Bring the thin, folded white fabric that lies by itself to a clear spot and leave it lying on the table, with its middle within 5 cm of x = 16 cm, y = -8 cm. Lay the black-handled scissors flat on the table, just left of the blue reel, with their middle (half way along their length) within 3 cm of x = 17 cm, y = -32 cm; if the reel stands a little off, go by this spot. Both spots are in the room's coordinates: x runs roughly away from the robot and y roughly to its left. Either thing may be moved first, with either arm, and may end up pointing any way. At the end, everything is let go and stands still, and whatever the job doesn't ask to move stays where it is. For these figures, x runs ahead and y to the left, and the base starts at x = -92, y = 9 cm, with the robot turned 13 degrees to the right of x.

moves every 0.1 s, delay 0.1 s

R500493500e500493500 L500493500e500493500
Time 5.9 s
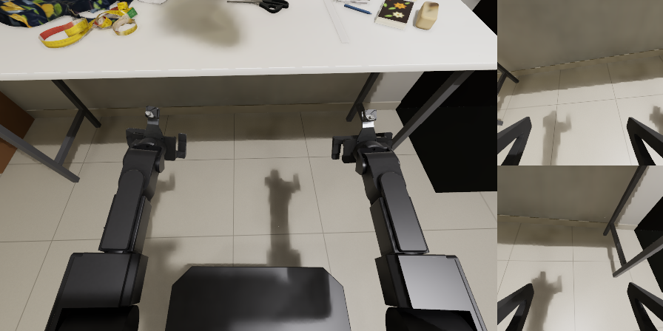C560 R572630346511554583599484497099e575605228 L434626348491552585598518499099e427604230

R499486500e499486500 L499487500e500486500
R499479500e499479500 L499480500e500479500
R499474500e499474500 L499475499e500474500
R500469500e500470500 L499471499e500469500
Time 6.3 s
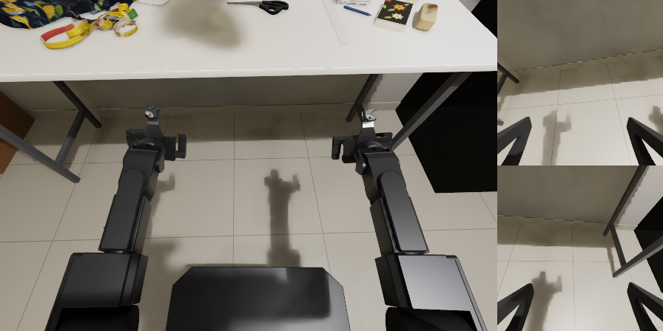C560 R572630346511554583599484497099e575605228 L434626348491552585598518499099e427604230

R500465500e500466500 L499466500e500465500
R499463501e499462500 L499462500e500462500
R499459501e499458500 L499460500e500458500
R499458501e499454500 L498460500e500454499
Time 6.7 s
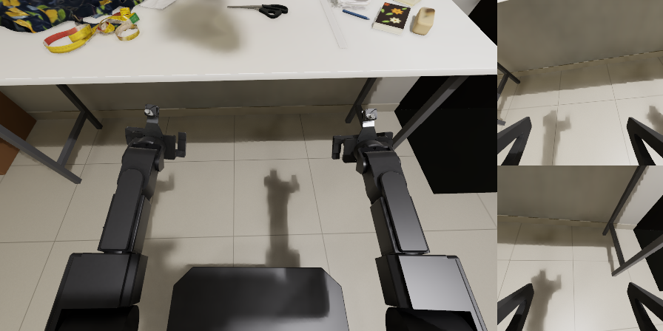C560 R572628345511555583599485497099e576605228 L435624348491552585598518499099e427604230

R500458501e499450500 L497460500e500450499
R501457502e498446500 L498460501e502446499
R501458502e497443500 L500460501e503443499
R501457502e496439499 L500460502e504439499
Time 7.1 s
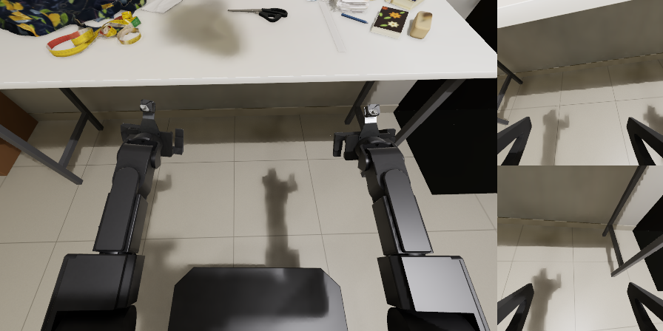C560 R572625345511555582599485497099e576605228 L434621348491552585598518500099e426604230

R501456502e495435499 L500458502e505435499
R502462503e494438499 L500465502e506439499
R501469503e493442499 L500472502e508442498
R501468503e493438499 L500471502e508439498
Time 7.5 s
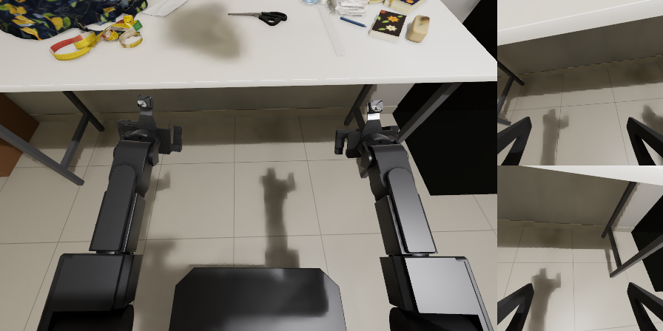C560 R572622345511555583599485497099e577605228 L434617348491551585598518500099e425604231

R501471502e493441499 L500475501e508442498
R501467502e492437499 L500470501e508438498
R501470502e493440499 L500473501e508440498
R502467502e493436499 L500470501e508437498
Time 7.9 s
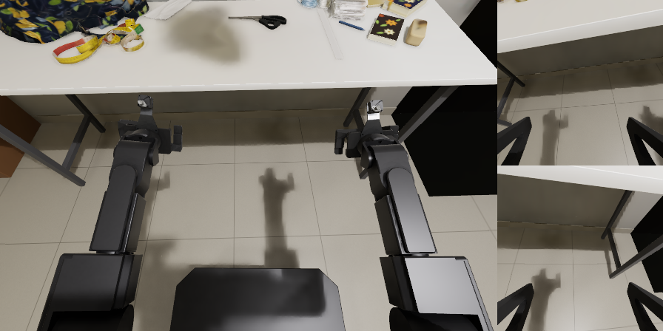C560 R572622345511555583599485497099e577605228 L434618348491552585598518500099e425604231

R501470502e493439499 L500473501e508439498
R501472503e492442499 L500475502e508442498
R501469502e492438499 L499472501e509439498
R502471502e492441499 L499474501e508442498
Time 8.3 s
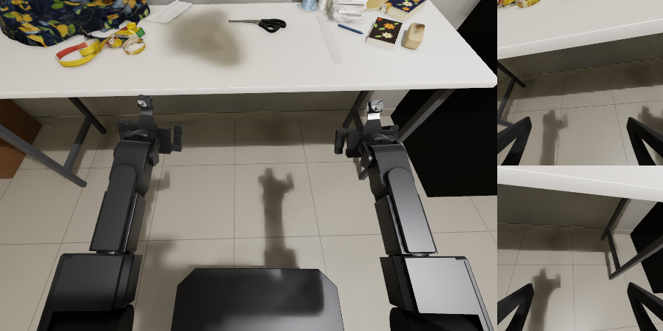C560 R572622345511555583599485497099e577605228 L434618348491551585598518500099e425604231

R501467502e492437499 L499470501e509438498
R502470502e492440499 L499474501e509441498
R501466502e492436499 L499470501e508437498
R502470502e492439499 L499472501e508439498
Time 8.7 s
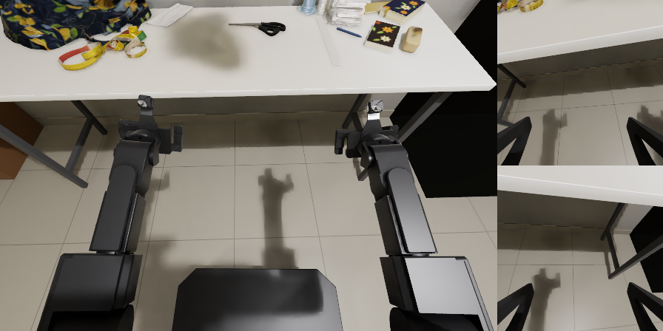C560 R572622345511555583599485497099e577605228 L434618348491552585598518500099e425604231

R501472503e492442499 L499475502e509443498
R502469502e492438499 L499472501e509439497
R502471502e492441499 L498474501e508442498
R502467502e492437499 L498470501e509438498
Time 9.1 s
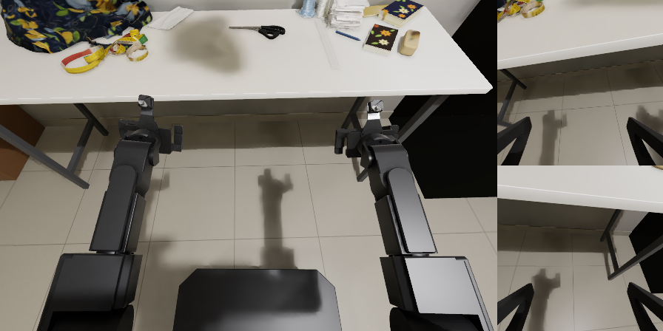C560 R572622345511555583599485497099e577605228 L434618348491551585598518500099e425604231

R502470502e492440499 L498473501e508441498
R502466502e492436499 L499469501e509437498
R502470502e492439499 L498473501e509440498
R502473503e492442499 L499475502e509443498
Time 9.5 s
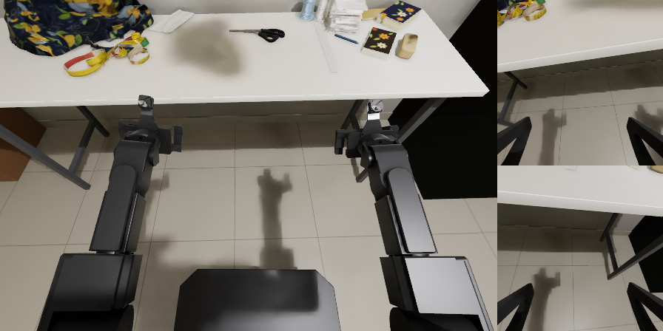C560 R572622345511555583599485497099e577605228 L434618348491552585598518500099e425604231

R502469502e492438499 L498472501e508439498
R502471502e492441499 L498474501e508441498
R502467502e492437499 L499470501e509438498
R502470502e492440499 L499473501e509441498
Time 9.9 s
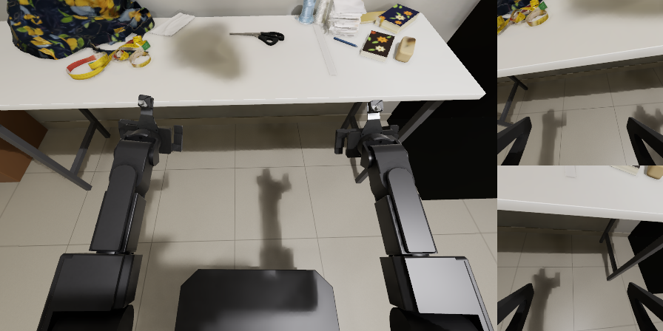C560 R572622345511555583599485497099e577605228 L434618348491551585598518500099e425604231

R502466502e492436499 L499469501e509437498
R502470502e492439499 L498473501e509440498
R502473503e492442499 L499475502e509443498
R502469502e492438499 L498472501e508439498
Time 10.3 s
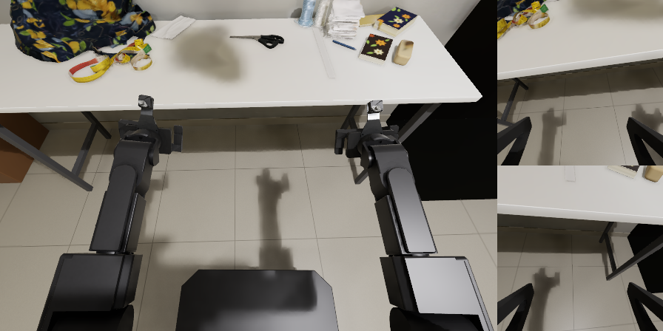C560 R572622345511555583599485497099e577605228 L434618348491551585598518500099e425604231

R502471502e492441499 L498475501e509442498
R502467502e492437499 L499470501e509438498
R502470502e492440499 L498474501e509441498
R502466502e492436499 L499470501e509437498
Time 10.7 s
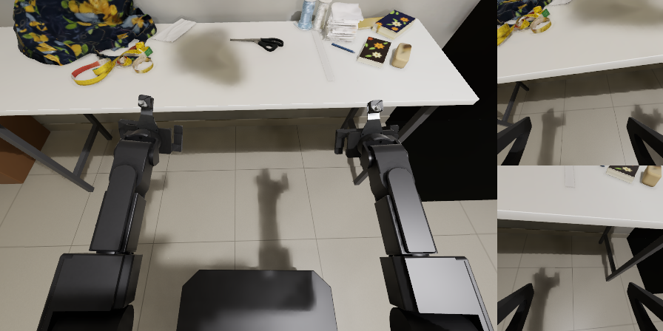C560 R572622345511555583599485497099e577605228 L434618348491551585598518500099e425604231

R502470502e492439499 L498473501e508440498
R502473503e492442499 L499476501e509443498
R502469502e492438499 L499472501e509439498
R502471502e492441499 L498475501e508442498
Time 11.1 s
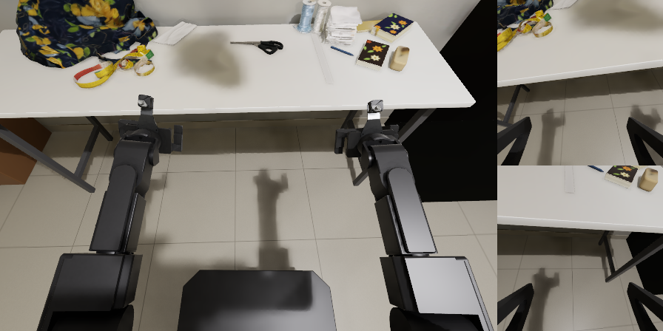C560 R572622345511554583599485497099e577605228 L434617348491551586598518500099e425604231

R502467502e492437499 L499471501e509438498
R502470502e492440499 L499473501e509441498
R502466502e492436499 L499469501e509437498
R502470502e492439499 L498473501e509440498
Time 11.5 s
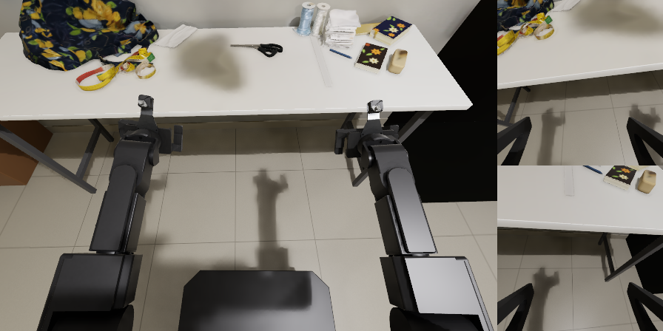C560 R572622345511555583599485497099e577605228 L434618348491552585598518500099e425604231

R502473503e492442499 L499475502e509443498
R502469502e492438499 L498472501e509439498
R502471502e492441499 L498475501e509442498
R502467502e492437499 L498470501e509438498
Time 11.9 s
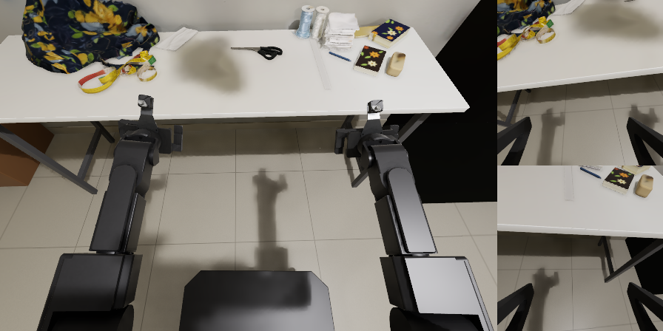C560 R572622345511555583599485497099e577605228 L434617348491551585598518500099e425604231

R502470502e492440499 L498474501e508441498
R502466502e492436499 L498469501e509437498
R502470502e492439499 L499473501e509440498
R502473503e492442499 L499476502e509443498
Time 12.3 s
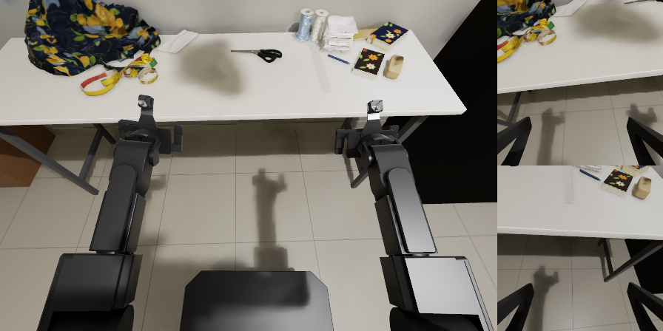C560 R572622345511555583599485497099e577605228 L434618348491552585598518500099e425604231

R502469502e492438499 L499472501e509439498
R502471502e492441499 L498475501e509442498
R502471502e492441499 L499474501e509442498
R502475502e492444499 L498477501e508445498
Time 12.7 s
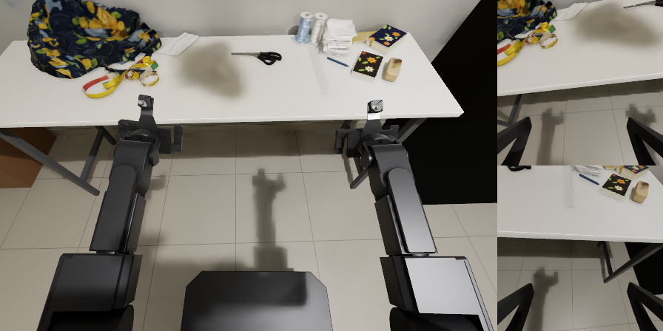C560 R572622345511555583599485497099e577605228 L434617348491551585598518500099e425604231

R502477502e492447499 L498480501e508448498
R502481501e492450499 L498484500e509451498
R501482501e492453499 L499485500e508453498
R501482500e493456499 L499486499e508456498
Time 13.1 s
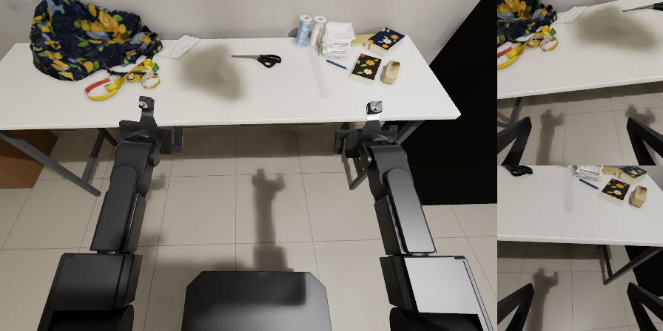C560 R572623346510554584599485497099e577605228 L434619348492550586598518499099e425604231

R502483500e494459499 L500486499e508459498
R501483500e494462499 L501485499e508462498
R501484500e494465499 L501484500e507465498
R499483500e494467499 L499484500e505467499
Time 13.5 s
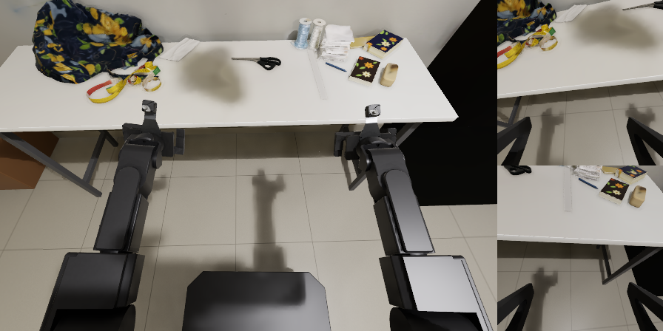C560 R573626346511554584599484497099e577605228 L435622348492551585598518499099e426604231

R498484500e494470499 L498484500e504470499
R498483500e496473499 L498483500e503473499
R499484499e497476499 L499483500e503476499
R501483500e499478499 L500484499e502478499
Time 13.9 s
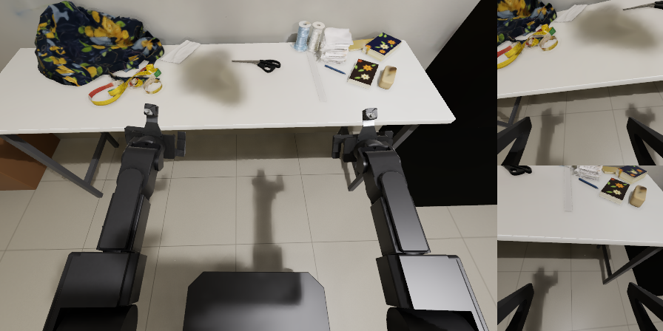C560 R572629346511554583599485497099e576605228 L434625349491551585598518499099e427604231

R500484500e499481500 L500484500e501481499
R499486500e499484500 L500487499e501484499
R499488500e499487500 L500490499e501487499
R499491501e499490500 L500493499e501490499
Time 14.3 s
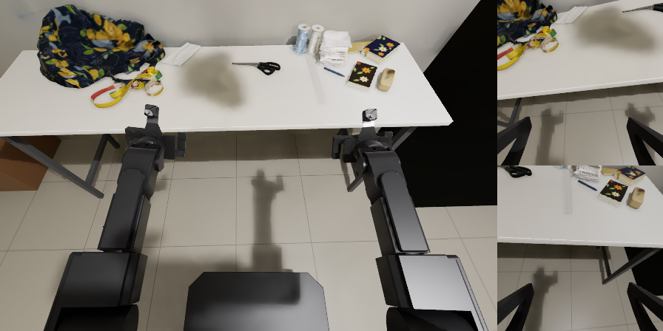C560 R572629346511554583599485497099e576605228 L434625349491551585598518499099e427605230

R499494501 L500496499
R499496501 L500498500
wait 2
B505500499
B510501499
B515501500
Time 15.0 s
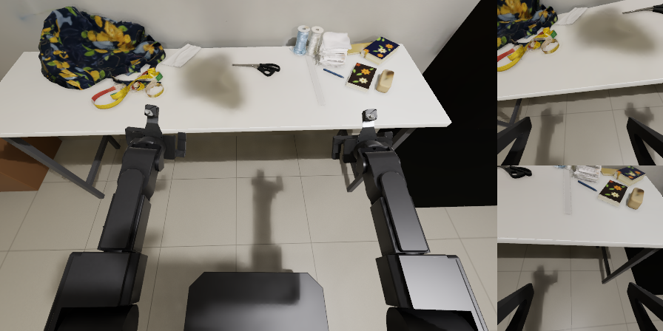C560 R572629346511555583599485497099e576605229 L434625349491552585598518499099e427604231

B518502500
B520502500
B520503500
B520503500
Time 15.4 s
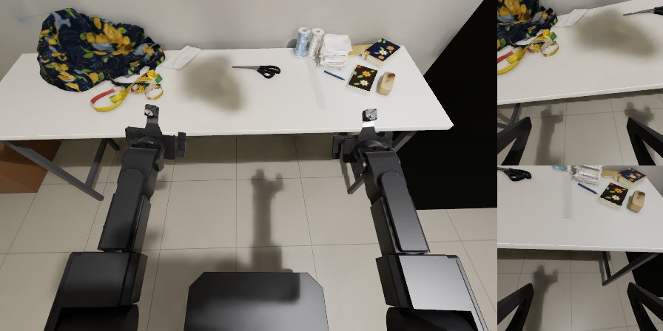C560 R572629346511554583599485497099e576605228 L434625349491551585598518499099e427604230

B521503500
B521503500
B521503500
B521503500
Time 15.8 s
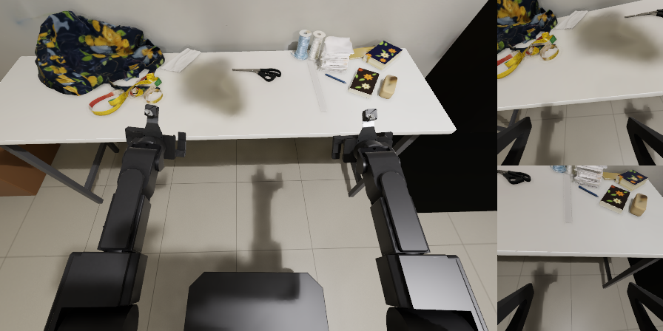C560 R572629346511554583599485497099e576605228 L434625349491551585598518499099e427604230

B521503500
B520503500
B520503500
B520503500
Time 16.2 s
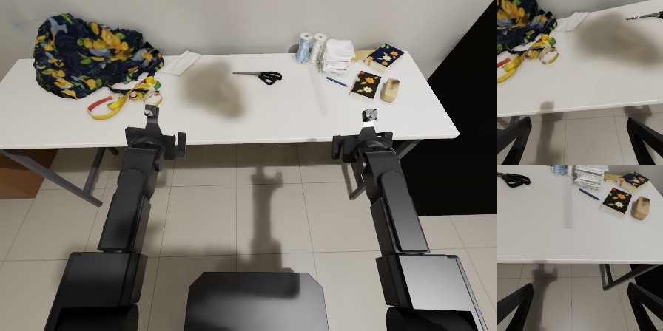C560 R572629346511554583599485497099e576605228 L434625348491551585598518499099e427604230

B520503500
B521503500
B521503500
B521503500
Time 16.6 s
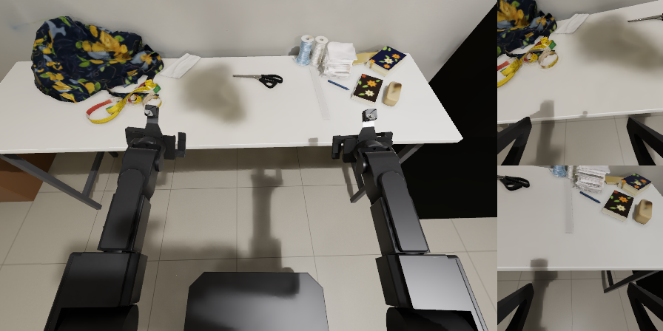C560 R572629346511554583599485497099e576605228 L434625348491551585598518499099e427604230

B521503500
B521503500
B520503500
B520503500
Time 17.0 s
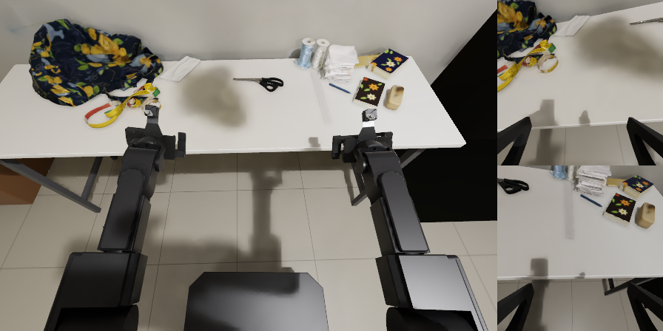C560 R572629346511554583599485497099e576605228 L434625348491551585598518499099e427604230

B520502500
B520502500
B521502500
B521503500
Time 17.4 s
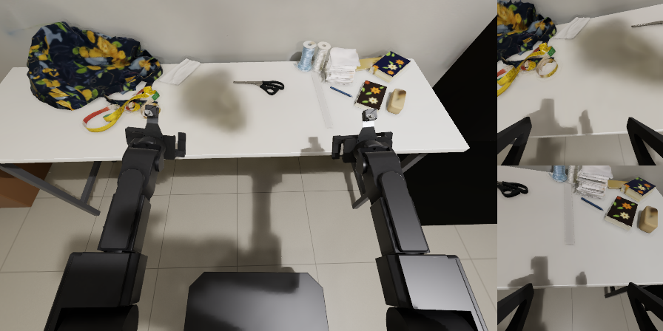C560 R572629346511554583599485497099e576605228 L434625348491551585598518499099e427604230

B521503500
B521503500
B521503500
B520503500
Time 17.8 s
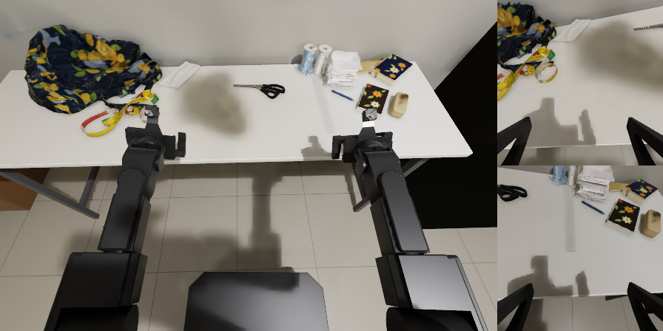C560 R572629346511554583599485497099e576605228 L434625348491551585598518499099e427604230

B520503500
B520503500
B520503500
B521503500
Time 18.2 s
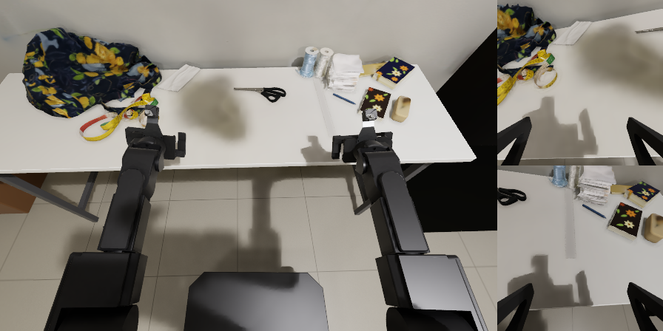C560 R572629346511554583599485497099e576605228 L434625348491551585598518499099e427604230

B521503500
B521503500
B521503500
B521503500
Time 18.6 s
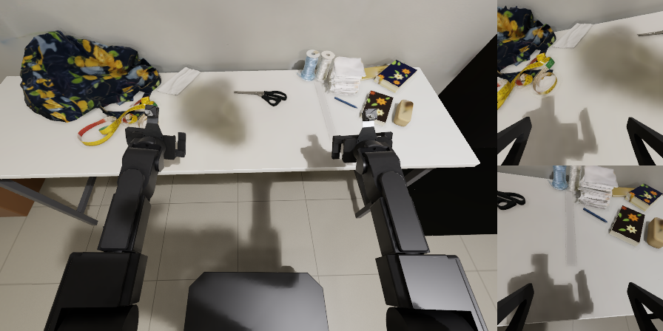C560 R572629346511554583599485497099e576605228 L434625348491551585598518499099e427604230

B520503500
B520503500
B520503500
B520503500
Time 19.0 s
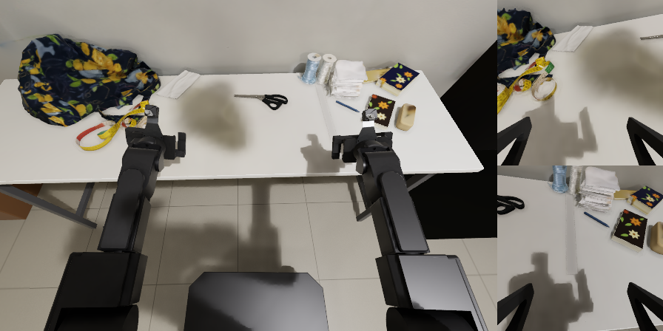C560 R572629346511554583599485497099e576605228 L434625348491551585598518499099e427604230

B521503500
B521503500
B521503500
B521503500
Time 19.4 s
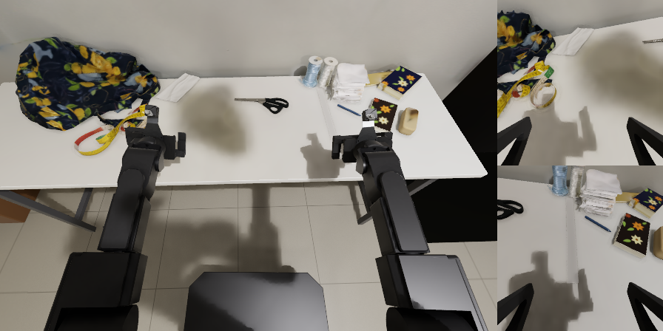C560 R572629346511554583599485497099e576605228 L434625348491551585598518499099e427604230

B521503500
B520503500
B520503500
B520503500
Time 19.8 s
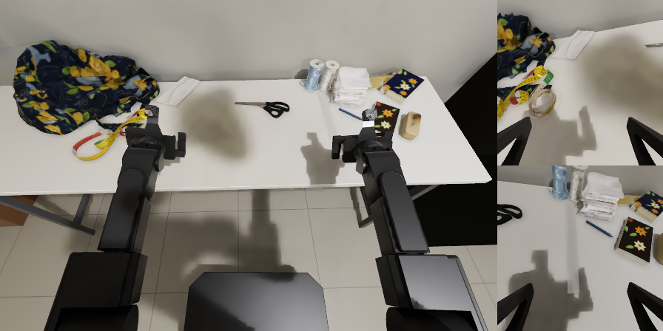C560 R572629346511554583599485497099e576605228 L434625348491551585598518499099e427604230

B520503500
B521503500
B521503500
B521503500
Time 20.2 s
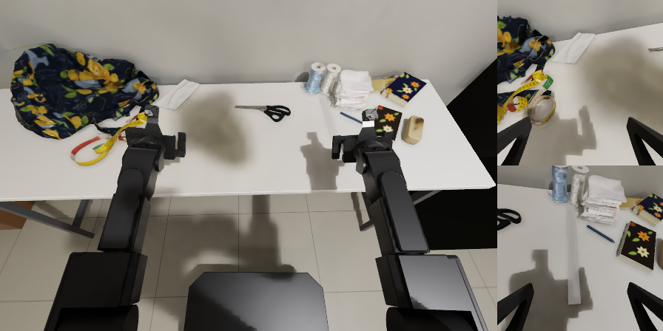C560 R572629346511554583599485497099e576605228 L434625348491551585598518499099e427604230

B521502500
B521502500
B520503500
B520503500
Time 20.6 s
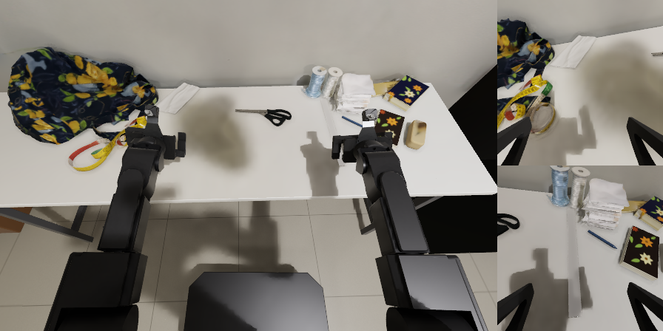C560 R572629346511554583599485497099e576605228 L434625348491551585598518499099e427604230

B520503500
B520503500
B521503500
B521503500
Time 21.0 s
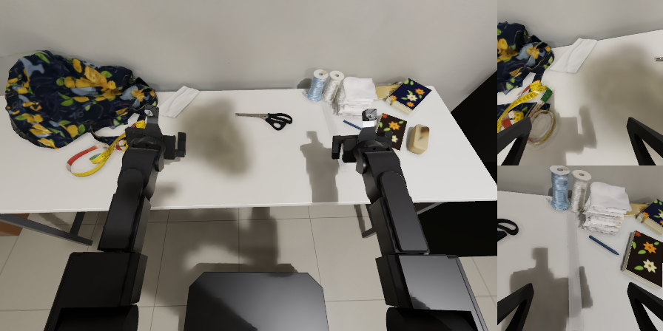C560 R572629346511554583599485497099e576605228 L434625348491551585598518499099e427604230

B521503500
B521503500
B521503500
B520503500
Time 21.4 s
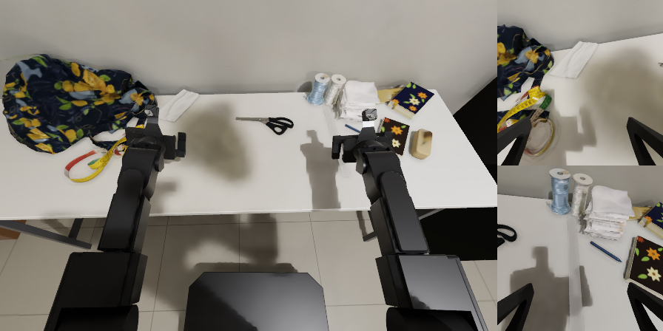C560 R572629346511554583599485497099e576605228 L434625348491551585598518499099e427604230

B520503500
B520503500
B520503500
B521503500
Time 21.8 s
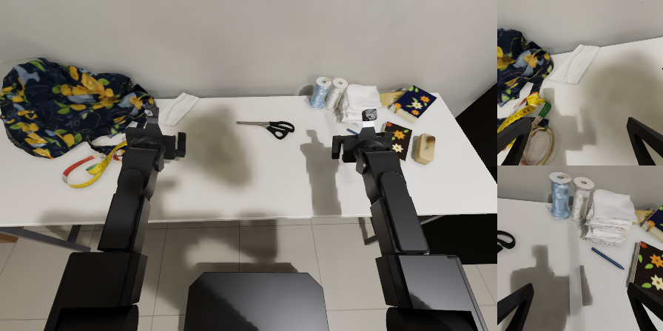C560 R572629346511554583599485497099e576605228 L434625348491551585598518499099e427604230

B521503500
B521503500
B521503500
B520503500
